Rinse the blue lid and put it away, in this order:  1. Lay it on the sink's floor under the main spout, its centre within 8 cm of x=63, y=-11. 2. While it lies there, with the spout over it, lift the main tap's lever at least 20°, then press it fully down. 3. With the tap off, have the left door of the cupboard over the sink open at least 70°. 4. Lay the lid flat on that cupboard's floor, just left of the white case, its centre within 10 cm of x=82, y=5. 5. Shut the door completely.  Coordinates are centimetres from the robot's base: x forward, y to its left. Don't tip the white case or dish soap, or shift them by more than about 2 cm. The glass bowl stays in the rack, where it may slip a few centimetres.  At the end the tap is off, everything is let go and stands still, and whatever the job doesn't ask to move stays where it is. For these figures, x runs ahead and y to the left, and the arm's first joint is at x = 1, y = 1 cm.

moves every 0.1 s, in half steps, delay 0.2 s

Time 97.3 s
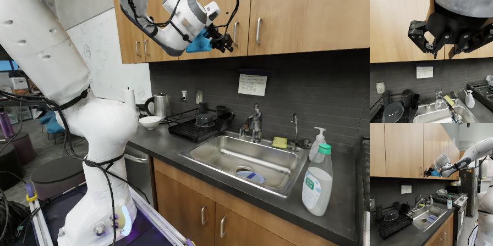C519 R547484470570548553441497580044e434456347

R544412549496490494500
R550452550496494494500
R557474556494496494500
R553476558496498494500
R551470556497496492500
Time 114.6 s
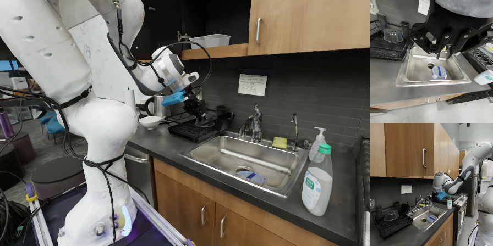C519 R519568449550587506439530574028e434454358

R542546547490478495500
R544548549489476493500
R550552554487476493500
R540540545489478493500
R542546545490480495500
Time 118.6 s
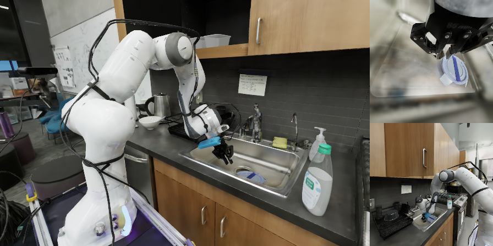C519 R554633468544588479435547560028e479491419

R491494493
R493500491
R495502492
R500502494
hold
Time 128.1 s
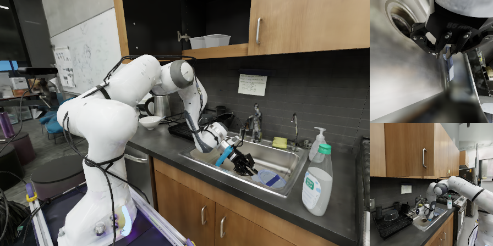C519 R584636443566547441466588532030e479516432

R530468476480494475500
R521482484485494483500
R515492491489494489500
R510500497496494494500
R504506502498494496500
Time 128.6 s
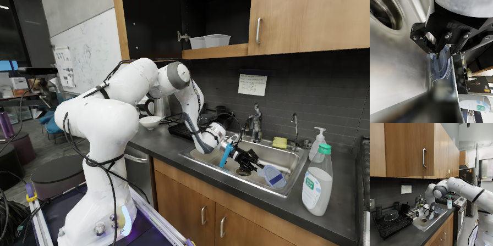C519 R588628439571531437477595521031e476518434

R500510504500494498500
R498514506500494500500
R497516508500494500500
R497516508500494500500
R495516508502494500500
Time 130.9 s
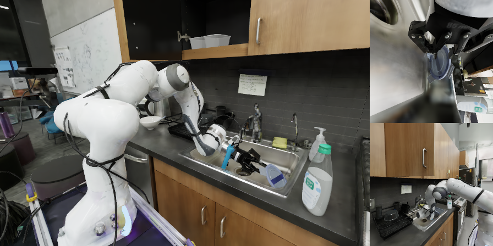C519 R592627436573528438480596520058e476520434

R500500506513490513500
R498504504515488515500
R496494500513492511500
R494490500513492509500
R492488505513492509500
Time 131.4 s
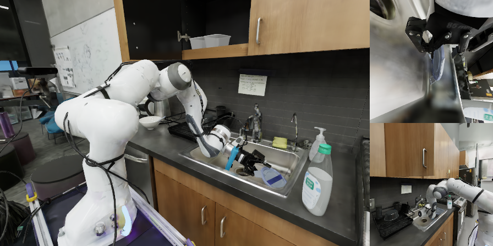C519 R595632435574535443474594523062e478519433

R490490505515492509500
R492490505515492511500
R492490503515492511500
R492484505511494509500
R490478505508496505500
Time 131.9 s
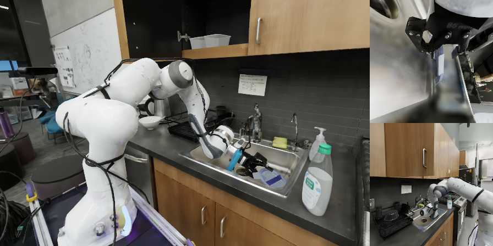C519 R596635434575542449469591528062e480517431

R487476509506498504500
R485474511504498504500
R485474511
R487472513
R487474511
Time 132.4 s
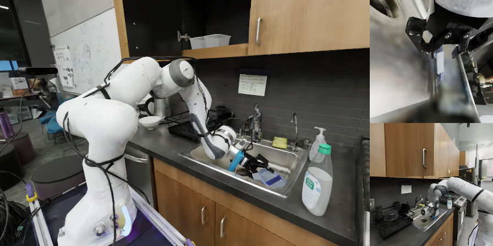C519 R596635434575543450467590529062e481516430

R489478511
R491488507
R494496504
hold
R502504498
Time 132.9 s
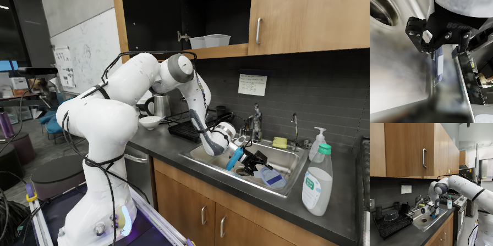C519 R594631435575545451466589531062e480512430

R504504500
R506502500
R506502500
R506502500
R506502500
R506502500
R506502500
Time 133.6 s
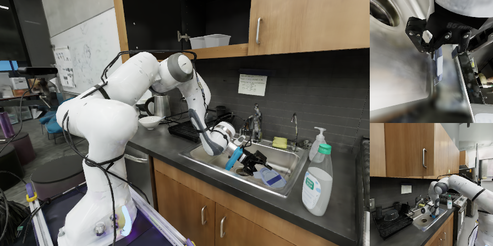C519 R593632435574546451466589531062e480511429

R506502500
R500508504500500498460
R497512508500500498460
R493518513500500498460
R489520517500500498460
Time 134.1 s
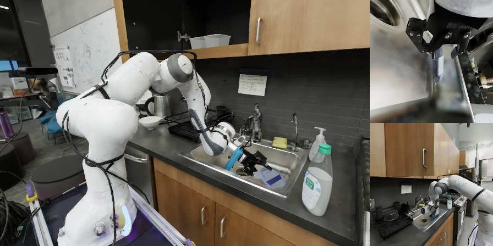C519 R593632435574546451465589530048e480512430

R489518515502502498462
R491514513502502496472
R498506504502504496476
R498504504502504496476
R487488515508504499476
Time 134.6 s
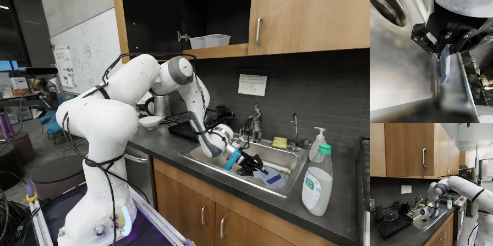C519 R592636437575546452464589529024e480513430

R474472524512502505490
R460458531517502509490
R447444534521500512490
R422434528529494518490
R403428522536490521490
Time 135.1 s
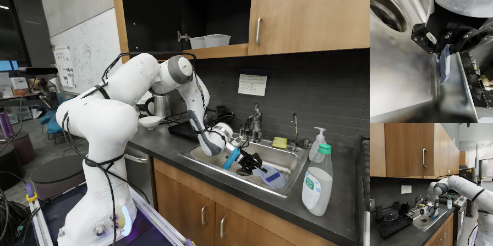C519 R591633441575548454463587532024e479509429

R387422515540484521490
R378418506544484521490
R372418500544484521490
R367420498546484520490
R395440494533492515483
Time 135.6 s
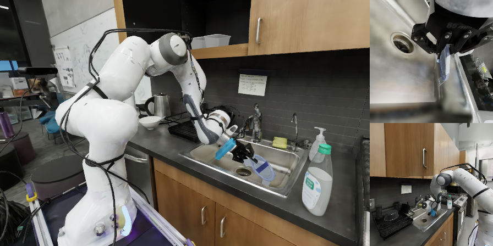C519 R578621448573563475450575543017e474492422

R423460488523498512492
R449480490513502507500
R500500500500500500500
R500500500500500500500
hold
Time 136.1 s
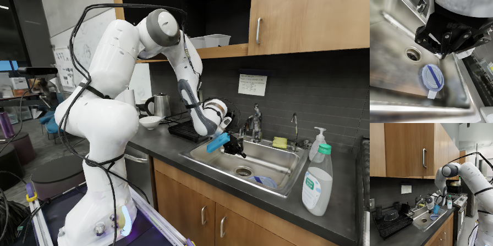C519 R568614448571569486443567548000e469479414

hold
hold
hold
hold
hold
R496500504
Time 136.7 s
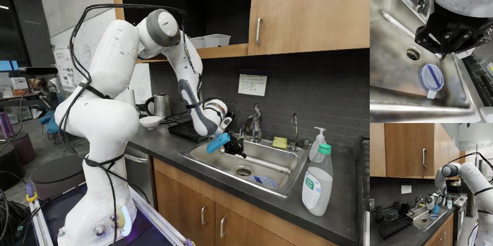C519 R569614447571569486444567548000e469479415

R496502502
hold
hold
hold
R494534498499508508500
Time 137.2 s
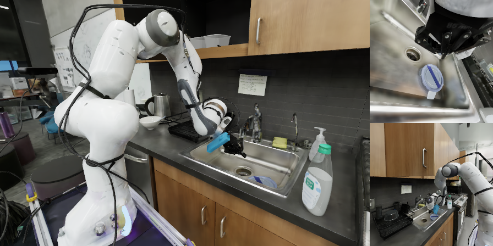C519 R568614448571569486444568547000e469480415

R490562501495514516500
R490568503493514517500
R491584509492516521500
R492592507492518523500
R498580504491516519500
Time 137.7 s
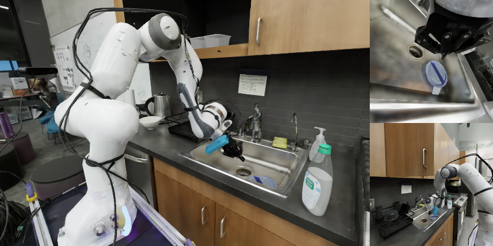C519 R566623448563575479442563551000e472485418

R498584502489516519500
R498588502488518521500
R496576504489516519500
R500578504489516515500
R504580500489514511500
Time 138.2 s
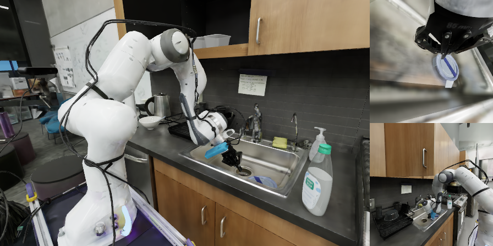C519 R564637448552580470440559554000e478493421

R511570493486510505500
R519560490486506499500
R529540484488504497500
R532528475488504495500
R544514476489504493500
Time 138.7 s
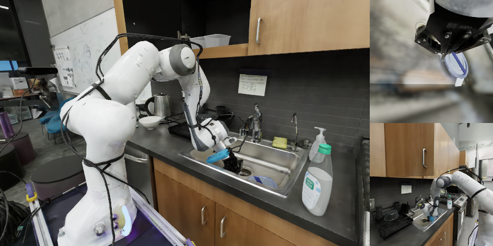C519 R566648447549579463441561553000e482503424

R555504480489504491500
R545500486491502493500
R543500487489502493500
R539500487489502493500
R537500487490500495500
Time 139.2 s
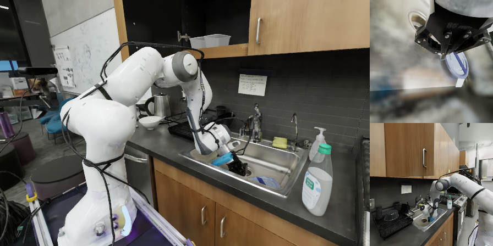C519 R572650444551576460444565552000e484508425

R531500490492500495500
R527500488492500497500
R525500484492500497500
R521500484494500496500
R521500482494500498500
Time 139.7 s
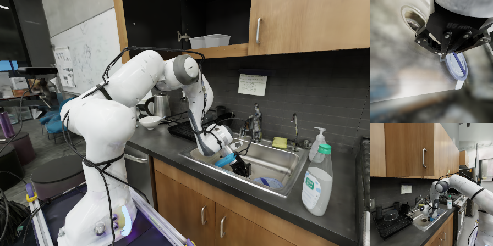C519 R577650443553573457446568550000e485511425

R521500480494500498500
R519500482494500498500
R515500487
R511500491
R509500493
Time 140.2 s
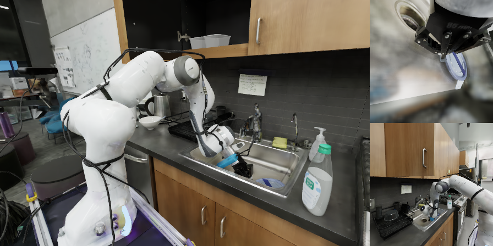C519 R579650441553573456447569550000e486512425

R508500493
R506500494
R504500498
hold
hold
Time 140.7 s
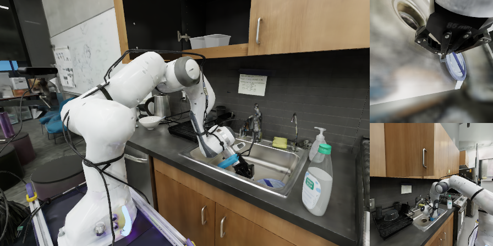C519 R580650440554571455447570548000e486512425

hold
hold
hold
hold
R496488500498500496530
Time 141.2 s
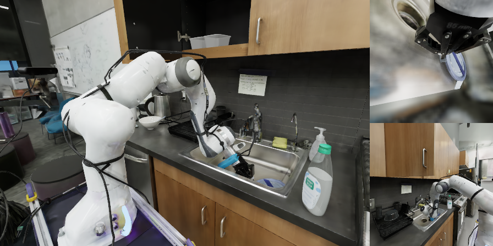C519 R580650440554571455447570548000e486512425

R490478505496500494530
R492466501489500487528
R499462486482502479517
R506454475478502474508
R516444471475502468500
